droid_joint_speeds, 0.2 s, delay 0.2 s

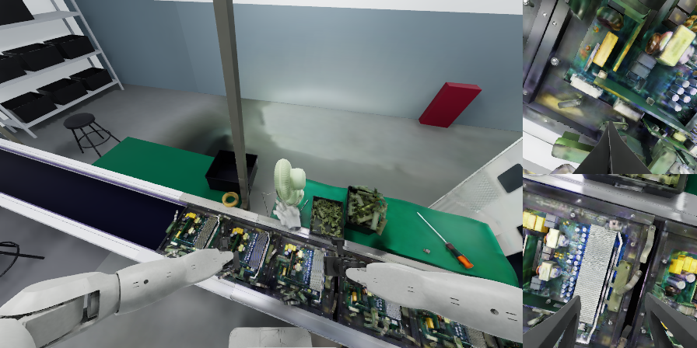R joints -35 -60 90 108 -101 -7 -50, 379 -243 139, 37 -2 -93, -5 -100 0, 60. L joints 35 46 -90 -89 116 9 -50, 404 204 44, 18 4 -98, 22 -98 0, 0. Torso joints -37. Base. Camera 159 58 968, 66 0 -75, 0 -100 0

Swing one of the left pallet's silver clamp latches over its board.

[0.00, 0.00, 0.00, 0.00, 0.00, 0.00, 0.00, 0.33, 0.00, -0.07, 0.00, 0.02, 0.00, -0.03, -0.08, 1.00, 0.000, 0.000, 0.000, 0.00]
